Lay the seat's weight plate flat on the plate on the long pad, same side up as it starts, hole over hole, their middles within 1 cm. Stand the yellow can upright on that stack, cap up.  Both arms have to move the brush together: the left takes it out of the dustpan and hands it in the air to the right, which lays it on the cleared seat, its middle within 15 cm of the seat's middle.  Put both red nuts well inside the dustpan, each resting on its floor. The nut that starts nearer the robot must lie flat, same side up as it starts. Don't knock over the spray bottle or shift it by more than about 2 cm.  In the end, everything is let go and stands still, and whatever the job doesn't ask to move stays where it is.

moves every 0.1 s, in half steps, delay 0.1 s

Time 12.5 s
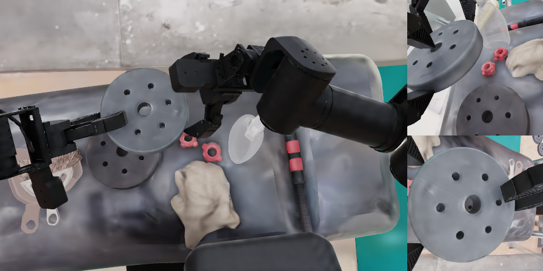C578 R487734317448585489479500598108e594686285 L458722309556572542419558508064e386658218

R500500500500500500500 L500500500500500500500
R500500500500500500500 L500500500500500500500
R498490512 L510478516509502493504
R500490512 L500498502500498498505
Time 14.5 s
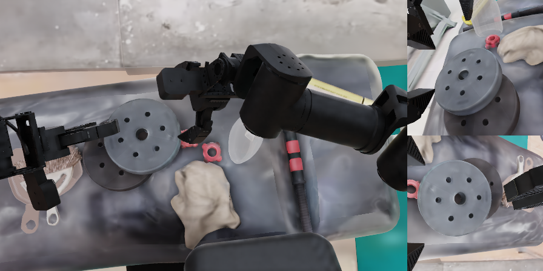C578 R486743315454588488480503598108e589687285 L454734307558573537421561505062e387662219

R501526492499502494500 L493526495496500499500
R501528490 L495530491494500499500
R501530492499502494500 L495530491492500499500
R503530492499502494500 L495530491492502501500
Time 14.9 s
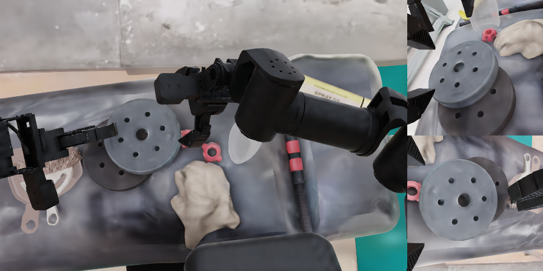C578 R487748314457589488482505598108e587688284 L453739306558574535421561503062e387665220

R500528490499500494500 L493530495
R501530490499502494500 L493528495496500499500
R499522492 L495524493
R501524494499500496500 L499526494496500499500
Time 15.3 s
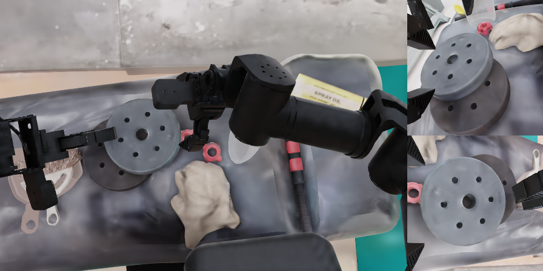C578 R487753313460591487483506598108e585689284 L451744306558575532420561502062e389668221

R501528494 L499530494
R499530494499500496500 L501532494496502499500
R499532494 L501532494e511526506
R497526493 L503522496496500499500
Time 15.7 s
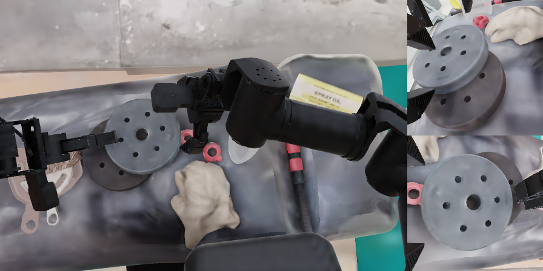C578 R487758312462591487483507598108e584690283 L450749305558576531420560502062e389670222

R497524493 L502522498
R495524495 L504524501
R495526495 L506522499
R495518495 L504516499
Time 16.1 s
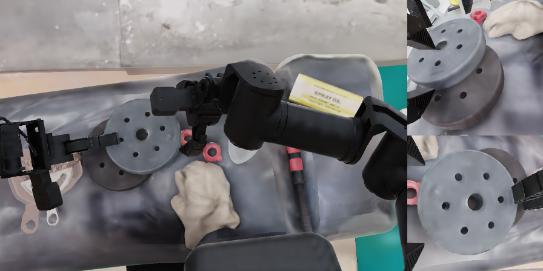C578 R487763312462592487483507598108e583692282 L451754305558576530420560501062e391674223

R492512497 L508512499
R488510496 L512510500
R487508494 L514508498
R485504492 L514502498500500498500
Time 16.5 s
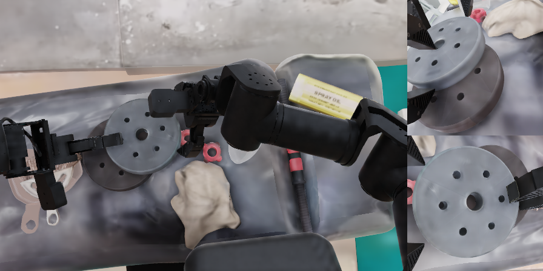C578 R485764311462592487483507598108e582693281 L452755305558576530420560501062e392675223

R489502494 L514500498
R487500494 L514498498499502496500
R487498494500498502500 L516498498
R485496494 L519496497
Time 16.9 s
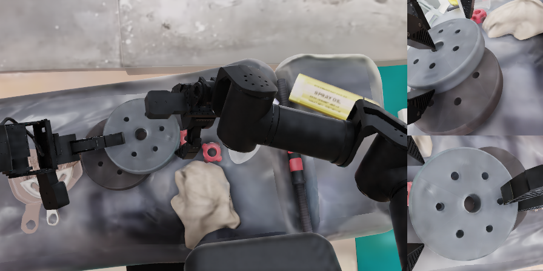C578 R484765311462592486484508598108e580693281 L453755305558576530420561501063e392676223

R485494494 L521494495499502494500
R483494493501498504500 L525494494499502492500
R483492493 L527492494499502492500
R481492491501496504500e497494506 L529492494499502492500
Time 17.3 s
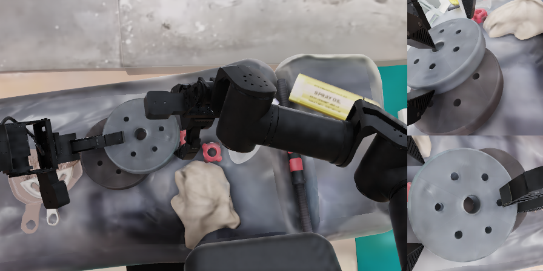C578 R484765310462591486484508598108e580693281 L453755306558576530420560501065e392676224

R479490491501496504500e495492507 L533490493500504490500
R477490490501494504500 L535488493500504490500
R475488488501494506500 L537488493500504488500
R472488488501494506500 L542486492500504488500
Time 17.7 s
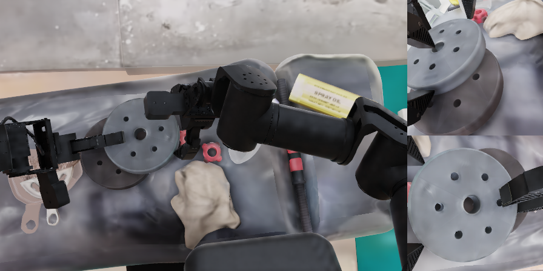C578 R484765311462592486484508598108e580692282 L453755306558576530420561501066e392676224

R472486486501494506500 L542486492500504488500
R470486485499494506500 L544484492500504488507
R468484483499494508500 L546484493500504486500
R468486483501494508500 L546484493500504486500
